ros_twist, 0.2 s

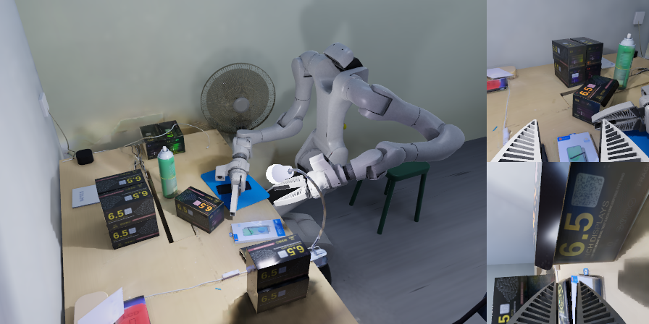R 495 179 60, 41 86 -31, -10 -30 -95, 23. L 375 315 213, 85 -33 -41, -37 -93 0, 75. Camera 841 1251 1062, -28 -78 -56, -94 34 0

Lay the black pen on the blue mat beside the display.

right_twist: {linear: {x: -0.068, y: -0.209, z: 0.128}, angular: {x: -0.35, y: -0.36, z: -0.36}}
right_gripper: {position: 0.024}
left_twist: {linear: {x: 0.000, y: 0.000, z: 0.000}, angular: {x: 0.00, y: 0.00, z: 0.00}}
left_gripper: {position: 0.076}
